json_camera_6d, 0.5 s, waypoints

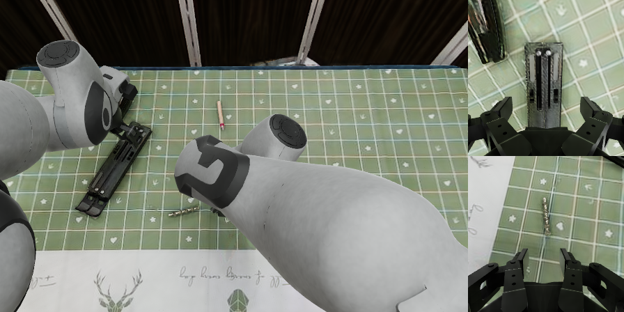R -43 99 808, -39 42 82, -16 -91 39, 40. L -287 -46 871, 1 38 93, 90 40 -17, 85. Camera 871, -1 -38 -93
{"right": {"position": [-0.043, 0.099, 0.808], "rotation": [-0.904, -0.020, -0.427, -0.165, -0.906, 0.391], "gripper": 0.040}, "left": {"position": [-0.287, -0.046, 0.871], "rotation": [0.435, -0.835, 0.337, 0.900, 0.401, -0.169], "gripper": 0.085}}

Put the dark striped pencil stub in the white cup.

{"right": {"position": [-0.070, 0.103, 0.820], "rotation": [-0.885, 0.044, -0.464, -0.241, -0.895, 0.375], "gripper": 0.040}, "left": {"position": [-0.287, -0.046, 0.871], "rotation": [0.435, -0.834, 0.338, 0.900, 0.401, -0.169], "gripper": 0.085}}
